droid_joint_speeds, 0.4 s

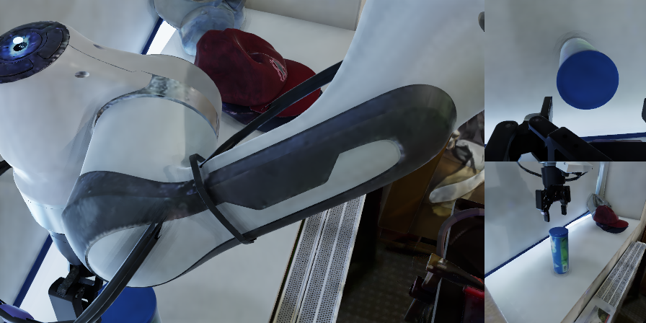R joints 21 18 -2 -100 1 118 14, 601 218 267, 0 0 -100, -8 100 0, 88. Camera 349 439 848, 24 -60 -77, -93 -37 0

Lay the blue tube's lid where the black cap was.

[0.02, 0.00, -0.02, 0.00, 0.01, 0.00, -0.01, 0.01]
